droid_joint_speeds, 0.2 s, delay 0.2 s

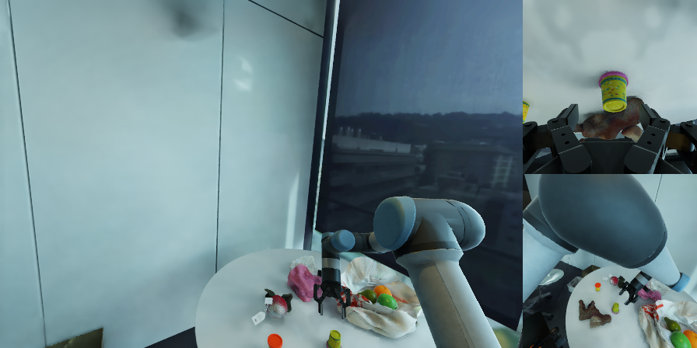R joints -194 -46 78 -84 -82 11, 578 23 90, -56 28 -78, -47 -88 2, 70. Camera -4 537 707, 94 -31 -14, -31 -95 7

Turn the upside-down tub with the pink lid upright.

[0.01, -0.02, 0.13, -0.13, 0.00, 0.03, 0.18]
